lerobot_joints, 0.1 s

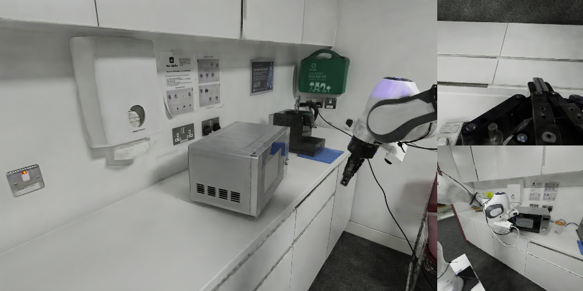R joints -3 -17 -13 -138 2 137 -31, 498 -129 167, 28 0 -96, -22 97 -6, 0. Camera 158 642 545, 75 -58 -31, -61 -79 -2
{"j1.pos": -2.6, "j2.pos": -16.5, "j3.pos": -13.3, "j4.pos": -138.2, "j5.pos": 2.1, "j6.pos": 137.2, "j7.pos": -30.7, "grip.pos": 0}

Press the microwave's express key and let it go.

{"j1.pos": -0.5, "j2.pos": -10.1, "j3.pos": -17.7, "j4.pos": -132.6, "j5.pos": 11.4, "j6.pos": 141.4, "j7.pos": -41.4, "grip.pos": 0}
